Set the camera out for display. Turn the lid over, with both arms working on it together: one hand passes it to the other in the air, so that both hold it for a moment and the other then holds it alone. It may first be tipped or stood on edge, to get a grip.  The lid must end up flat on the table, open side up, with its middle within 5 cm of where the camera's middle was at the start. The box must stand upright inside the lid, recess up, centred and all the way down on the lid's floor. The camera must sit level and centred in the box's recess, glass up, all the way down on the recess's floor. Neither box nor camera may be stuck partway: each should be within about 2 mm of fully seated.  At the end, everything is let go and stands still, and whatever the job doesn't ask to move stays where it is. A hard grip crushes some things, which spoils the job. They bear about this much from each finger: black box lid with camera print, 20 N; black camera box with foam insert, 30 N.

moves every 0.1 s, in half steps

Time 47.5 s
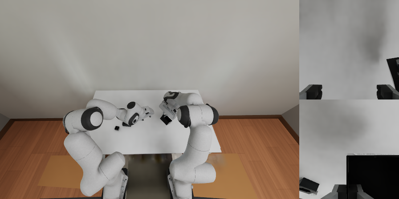C552 R541762403448577462567509427002e569640334 L498752391541591512588458522068e419635322

R509498475520482488500 L429512485503514512500
R511500475522480487500 L426514483502514514500
R514500471524476485500 L416516482502516516500
R509498477520482488500 L435512486503512512500
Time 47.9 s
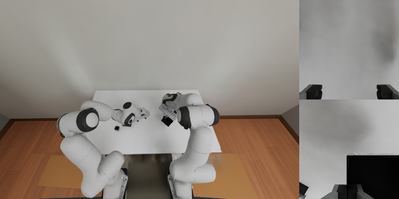C552 R543763399457583464575511434002e567637331 L487755389535593509592464517068e415634319

R509498475520482488500 L431510486504514513500
R511498475522480489500 L429512485504516515500
R514498471524476487500 L418516482504518517500
R509498477520482488500 L435510488502512514500
